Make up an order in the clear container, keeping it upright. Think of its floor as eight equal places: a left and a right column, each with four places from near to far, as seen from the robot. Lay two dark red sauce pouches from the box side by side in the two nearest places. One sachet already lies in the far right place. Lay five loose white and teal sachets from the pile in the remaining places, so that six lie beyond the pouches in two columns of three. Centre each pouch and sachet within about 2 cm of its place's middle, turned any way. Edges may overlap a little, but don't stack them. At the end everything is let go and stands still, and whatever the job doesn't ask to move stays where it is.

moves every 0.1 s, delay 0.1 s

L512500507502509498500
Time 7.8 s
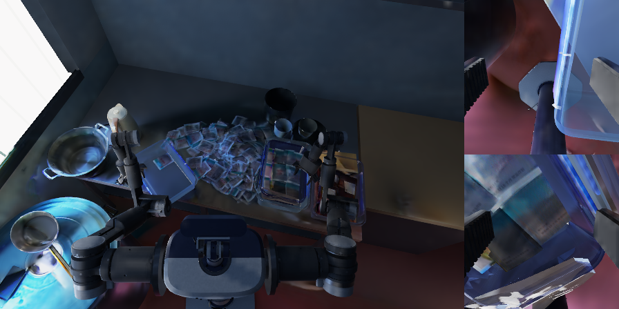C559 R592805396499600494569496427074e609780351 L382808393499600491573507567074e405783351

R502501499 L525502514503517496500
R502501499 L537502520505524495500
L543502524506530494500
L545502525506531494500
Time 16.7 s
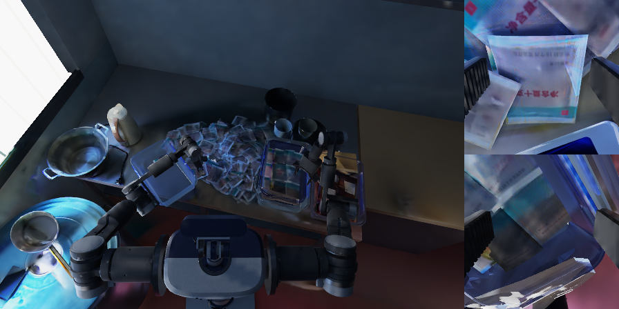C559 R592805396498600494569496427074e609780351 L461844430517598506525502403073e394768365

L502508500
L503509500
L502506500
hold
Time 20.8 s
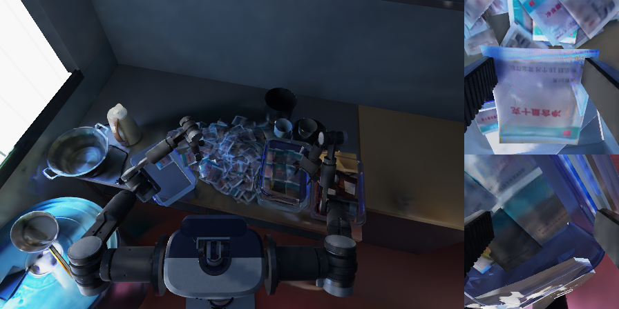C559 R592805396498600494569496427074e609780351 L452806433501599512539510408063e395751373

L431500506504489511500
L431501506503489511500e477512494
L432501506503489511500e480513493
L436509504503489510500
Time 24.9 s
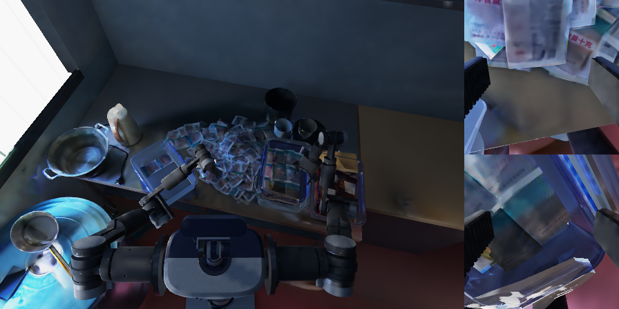C559 R592805396498600494569496427074e609780351 L476830414511598514591495459072e410779355

L499514504
L501514503
L501514503e493496505
L501514503e492495506
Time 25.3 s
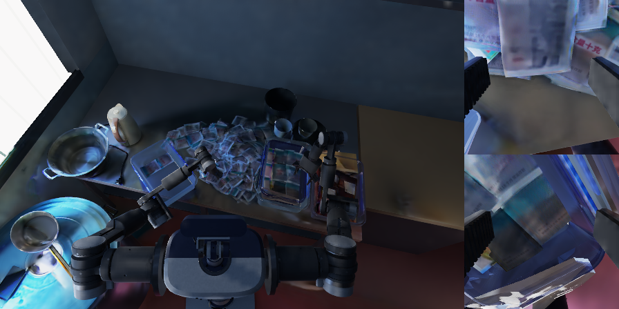C559 R592805396498600494569496427074e609780351 L477836416511598514591495459072e408779356

L498508504
L499503501
hold
hold
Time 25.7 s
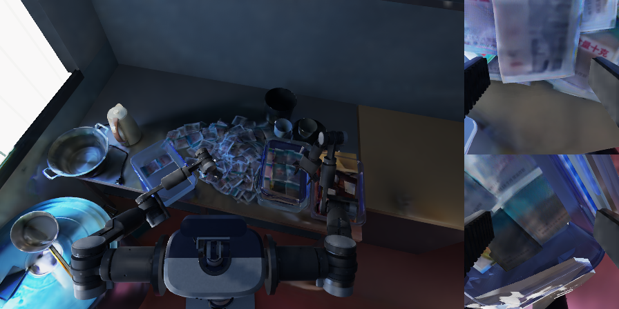C559 R592805396498600494569496427074e609780351 L476839417510599514591496459072e408777357

L501503501496499504500
L501506502492499509500
L504506504495500506500
L505508504
L502512502
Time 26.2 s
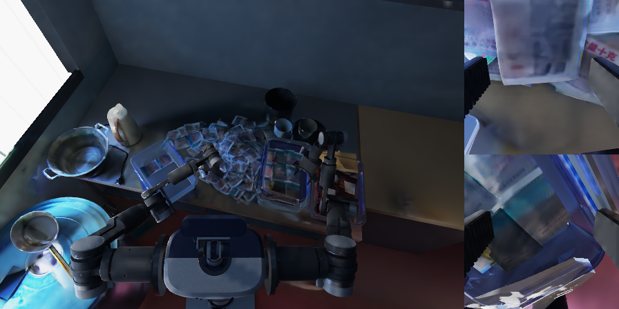C559 R592805396498600494569496427074e609780351 L477842418503600507592500460072e414771360

L500513502e497499502
L501513502e497498502
L499513503
L500511502
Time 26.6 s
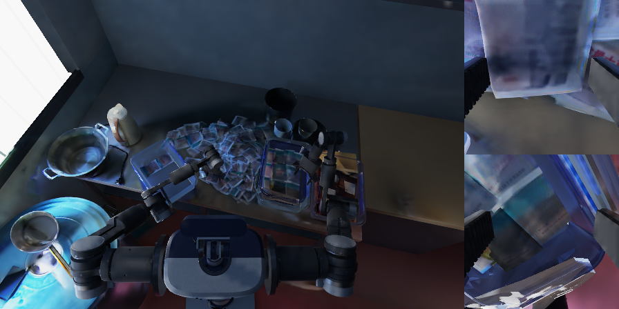C559 R592805396498600494569496427074e609780351 L477847419503600507592500460072e414771360

L500510501
L500506501500500500495
L500502500500500500495
L500500499500500500495
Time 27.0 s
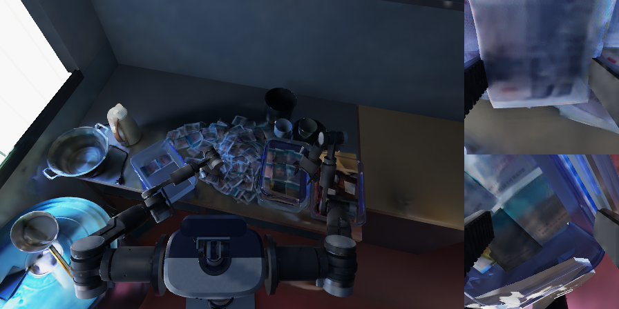C559 R592805396498600494569496427074e609780351 L477850419503600507592500460071e414771360

L500500499500500500492
L501500500500500500492
L501500500500500500492
L500500500500500500492
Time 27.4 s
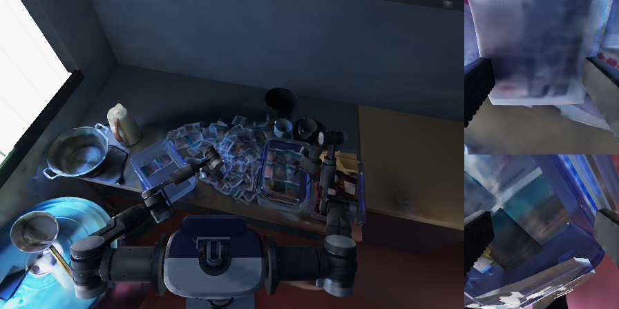C559 R592805396498600494569496427074e609780351 L477850420502600507592501461064e415771360

L500500500500500500495
L500501500500500500495
L500500500500500500506
hold
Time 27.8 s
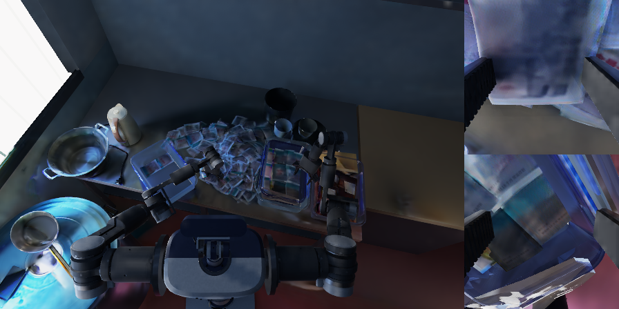C559 R592805396498600494569496427074e609780351 L477850420502600507592501461063e415771360

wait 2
L500499499
L500497499
L500483499
L500470500
L496453502
L492441502500501500500
